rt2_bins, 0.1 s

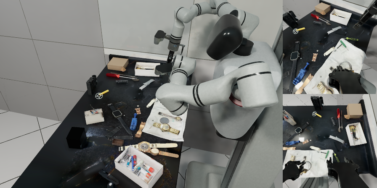R 303 -325 140, 17 0 -98, -1 -100 0, 62. L 269 -124 59, 21 -29 -93, -82 -57 0, 6. Camera 154 758 804, 21 -76 -61, -97 -26 -1

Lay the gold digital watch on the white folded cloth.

0 128 128 128 128 128 128 0 124 125 124 128 128 127 255
